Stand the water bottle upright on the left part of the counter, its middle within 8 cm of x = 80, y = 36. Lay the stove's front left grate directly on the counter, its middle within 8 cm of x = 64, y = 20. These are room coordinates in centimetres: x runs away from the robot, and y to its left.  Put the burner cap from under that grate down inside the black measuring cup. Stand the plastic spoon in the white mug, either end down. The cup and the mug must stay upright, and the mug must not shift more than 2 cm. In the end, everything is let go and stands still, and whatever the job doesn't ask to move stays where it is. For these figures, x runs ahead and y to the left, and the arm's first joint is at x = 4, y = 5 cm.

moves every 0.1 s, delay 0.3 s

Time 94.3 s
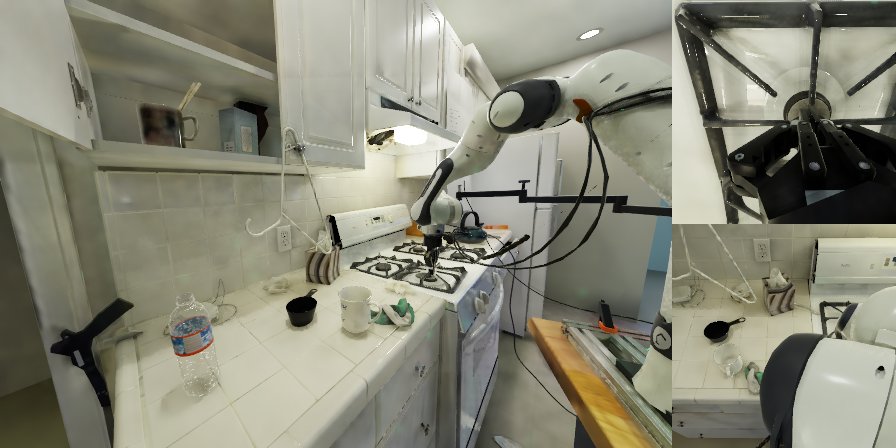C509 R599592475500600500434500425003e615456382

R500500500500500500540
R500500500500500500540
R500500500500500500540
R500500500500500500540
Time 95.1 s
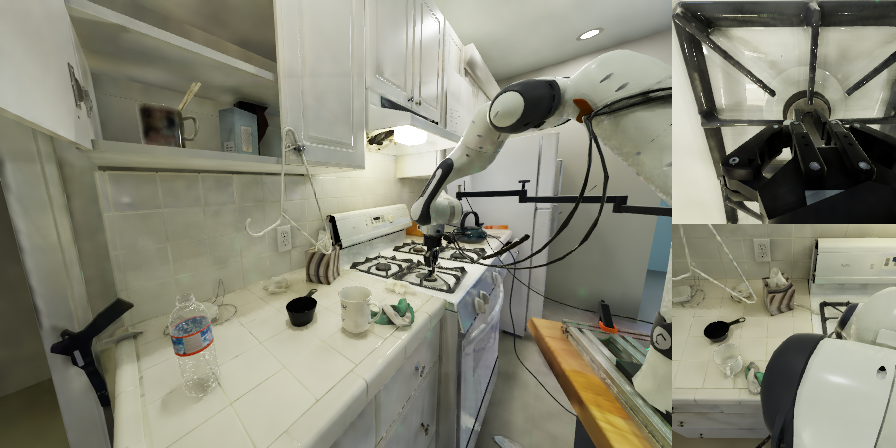C509 R599592475500600500434500425018e615456382

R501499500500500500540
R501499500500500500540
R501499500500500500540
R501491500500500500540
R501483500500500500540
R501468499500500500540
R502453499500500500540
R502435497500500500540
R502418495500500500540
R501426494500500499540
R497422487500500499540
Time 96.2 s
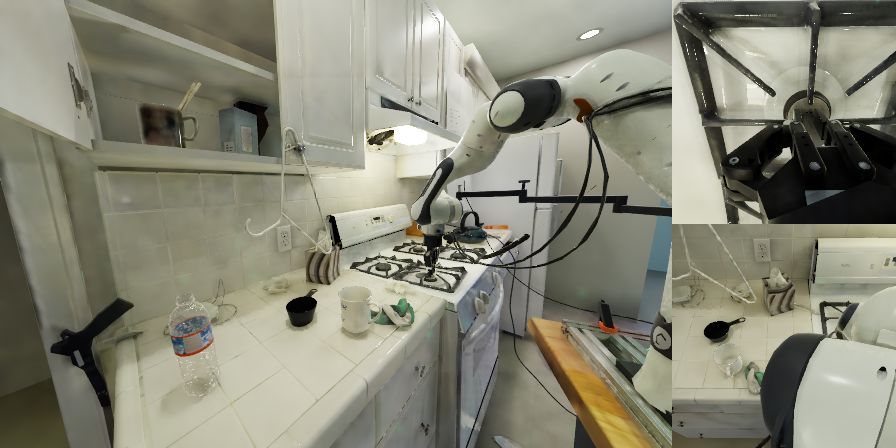C509 R599590476499600500434500425018e616454381

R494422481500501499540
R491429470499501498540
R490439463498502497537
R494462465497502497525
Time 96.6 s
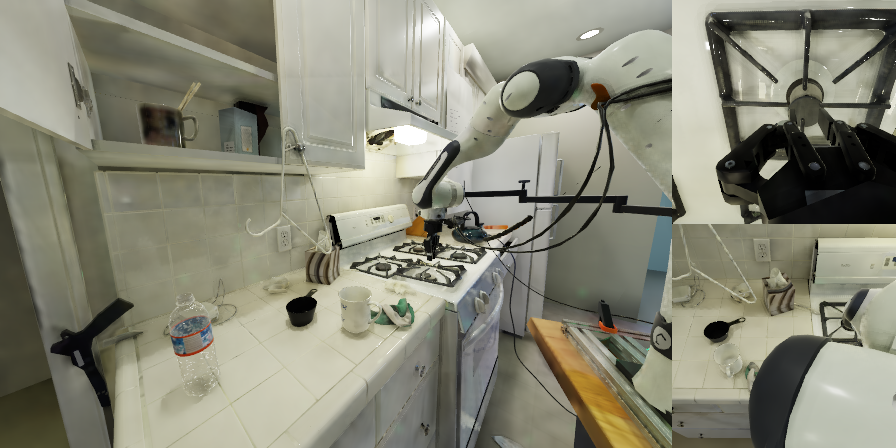C509 R598571477497600502435500424048e619447374

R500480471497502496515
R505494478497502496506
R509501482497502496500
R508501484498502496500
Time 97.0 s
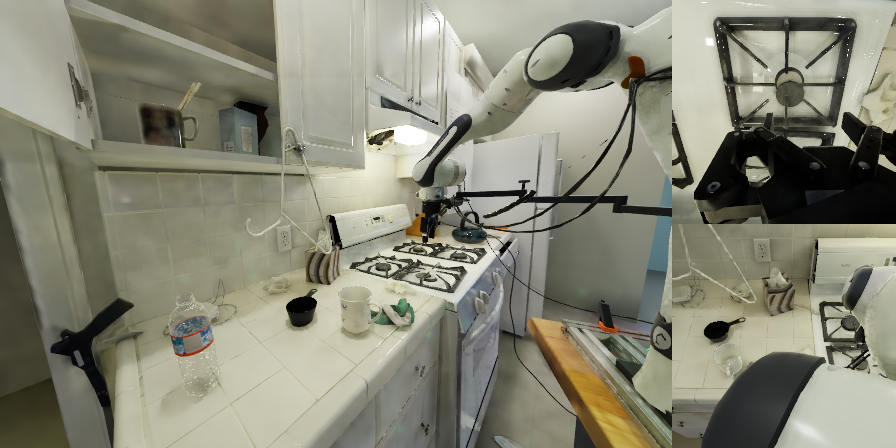C509 R593555473496600502436499423085e622440367

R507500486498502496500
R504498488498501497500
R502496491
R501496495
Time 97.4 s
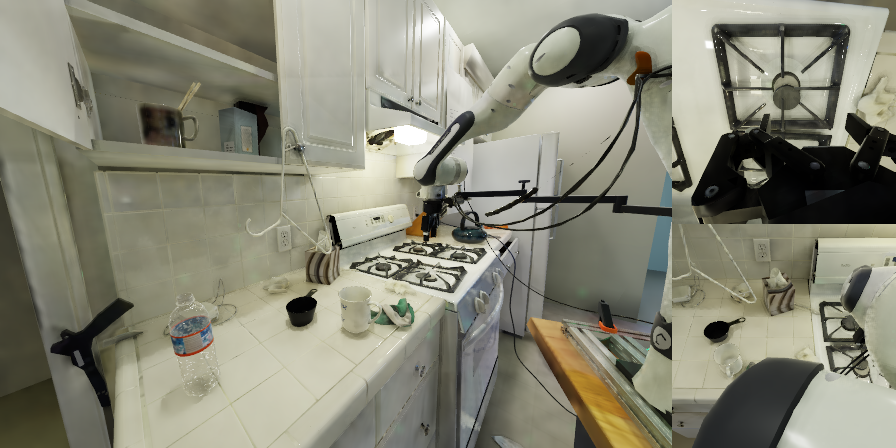C509 R595556470498600501435500424085e623439365

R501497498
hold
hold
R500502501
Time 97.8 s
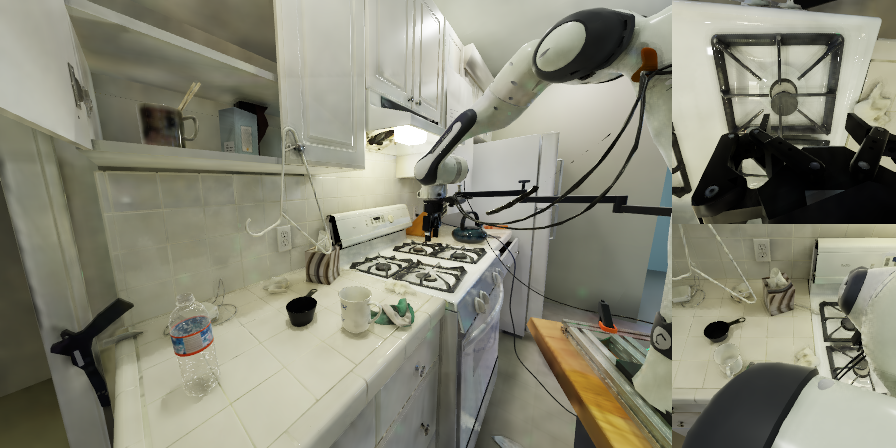C509 R596555468500600500435500424085e623438364

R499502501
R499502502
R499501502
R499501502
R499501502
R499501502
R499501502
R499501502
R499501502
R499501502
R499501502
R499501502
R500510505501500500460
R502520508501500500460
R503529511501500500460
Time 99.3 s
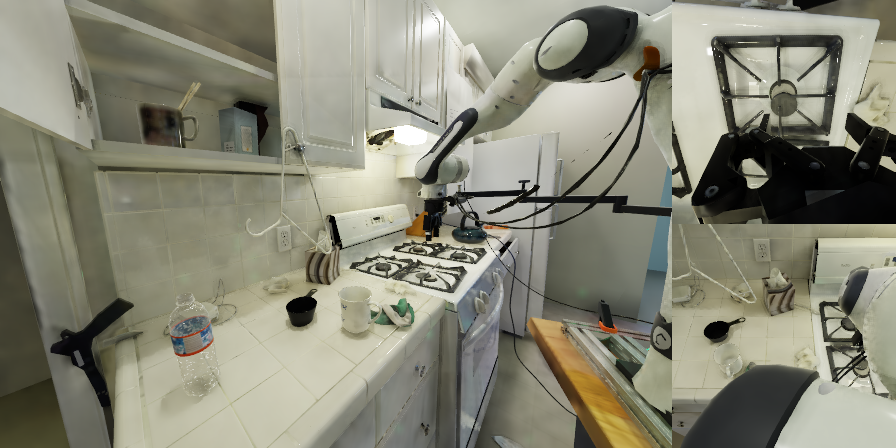C509 R596555468500600500434500424085e623438364

R503535514501500500460
R504537516501500501460
R503537518501500502460
R502536519501500503460
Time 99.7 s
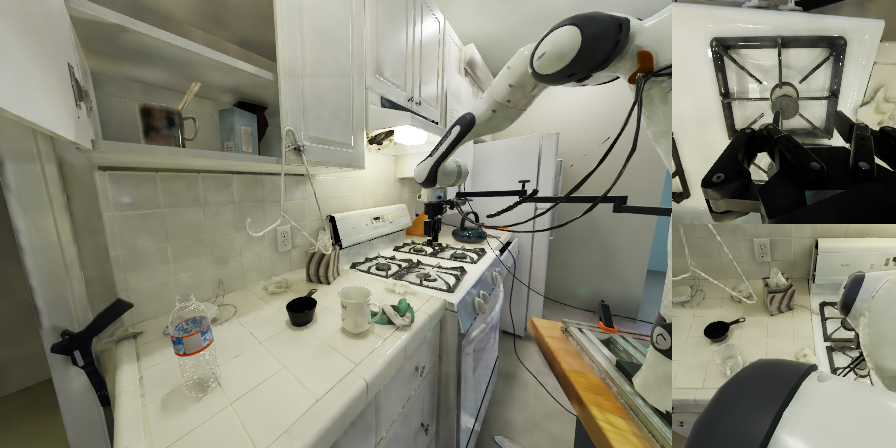C509 R597561468502600499434501424053e622440366

R501536519501500503469
R501536520501500503478
R501536520502500503488
R500534519502500503500
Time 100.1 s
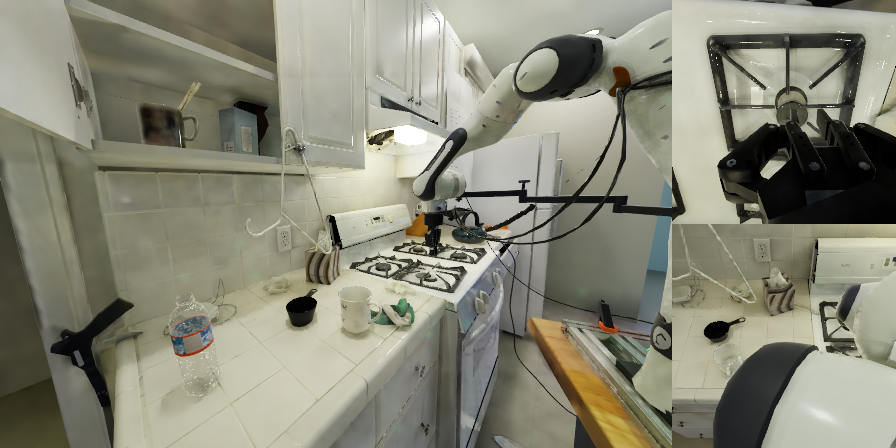C509 R599572471503600499434501424015e618445372

R500532517502500503500
R499522514501500503500
R498519512501500504500
R497516511502500504498
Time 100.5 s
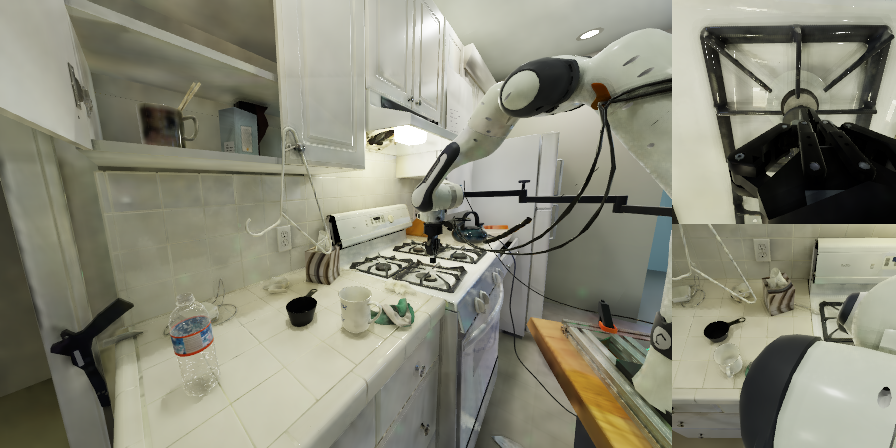C509 R600582474503600499435501424003e616450377

R497512509502500504498
R497511508502500503498
R497511507502500503498
R497510507502500503498
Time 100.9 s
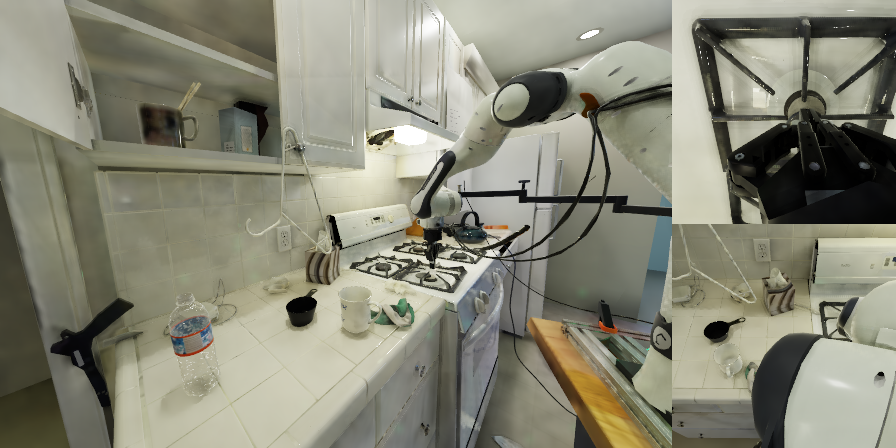C509 R600587475503600499435501424003e615454380

R498511507502501504498
R498511506501501504498
R499512506501501504498
R499509507502500503498
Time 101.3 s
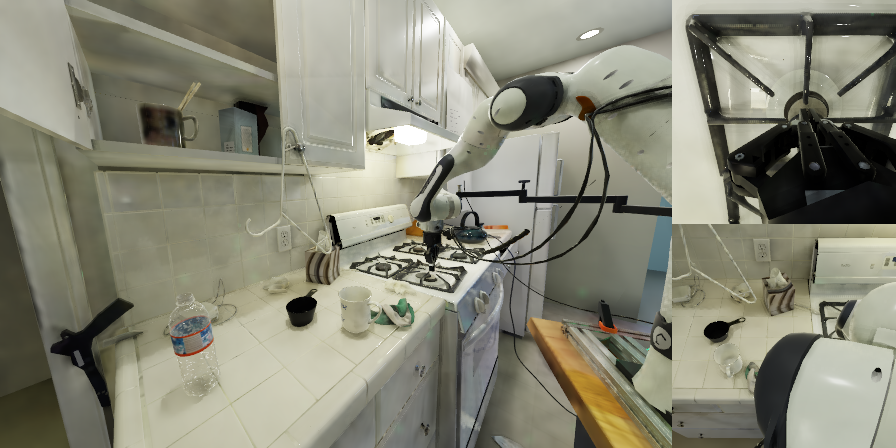C509 R600589475503600499435501424003e614455381

R498506507502500503498
R497504507502500503498
R497502507502500503498
R498501507502500503498
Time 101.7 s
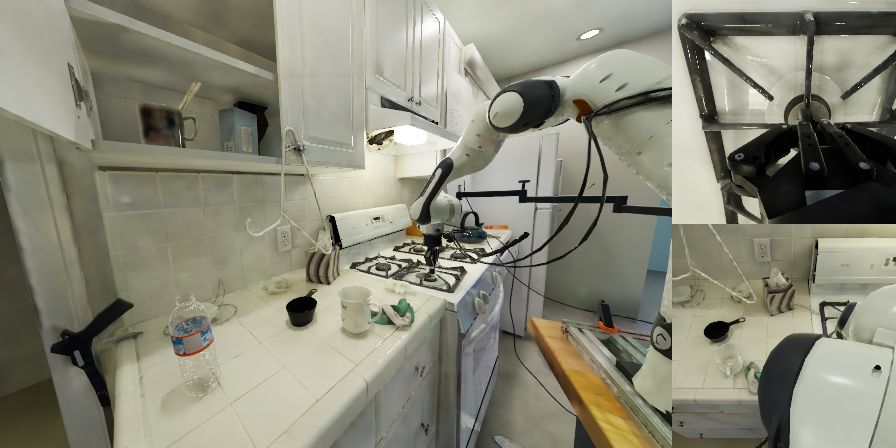C509 R600592475503600498435501424003e614456382

R498501507502500503498
R499501505501501503498
R499501504
R500501502
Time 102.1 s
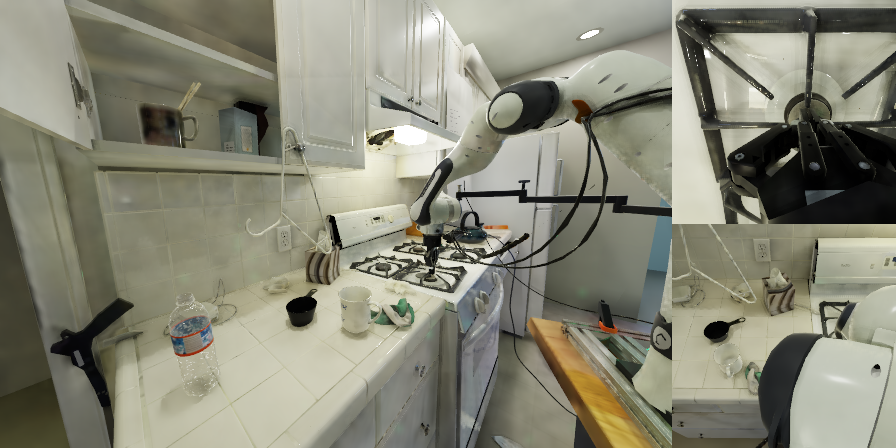C509 R600592475502600499435501424003e614456382

hold
hold
hold
hold
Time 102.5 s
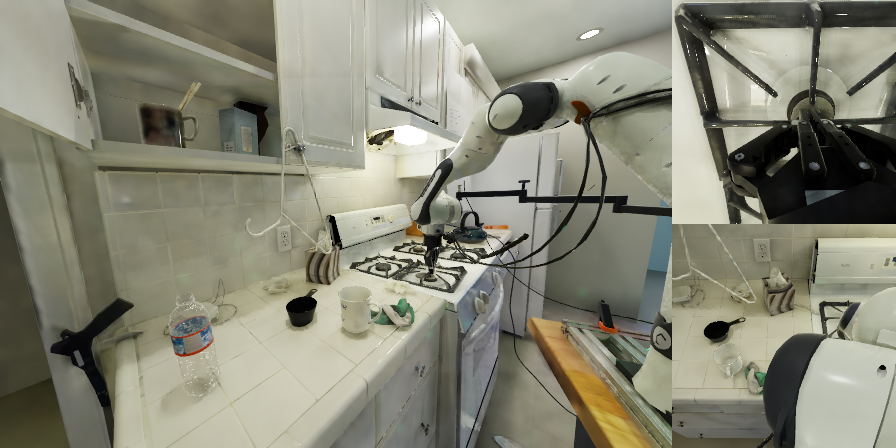C509 R600592477500600500434500425003e615457383

R500500500500500500540
R500500500500500500540
R500500500500500500540
R500500500500500500540
R501500500500500499540
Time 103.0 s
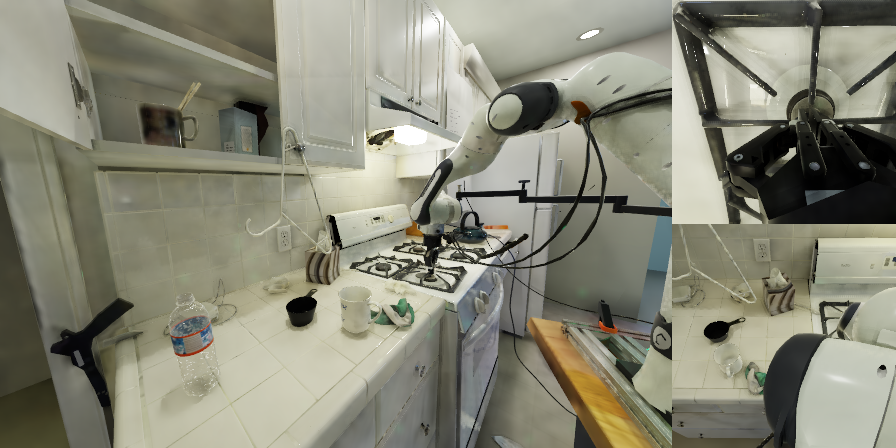C509 R599592476500600500434500425015e615457383

R501500500500500499540
R501500500500500499540
R501500500500500499540
R501500500500500499540
